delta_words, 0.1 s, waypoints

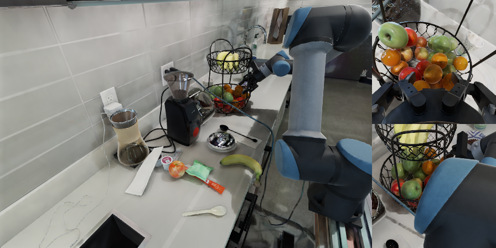R 334 479 1115, -69 70 18, 0 -25 97, 84. Camera 603, -3 55 83, 100 5 0

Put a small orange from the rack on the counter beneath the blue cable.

R left 12 down 16 away 2 tipaway 0 close 19
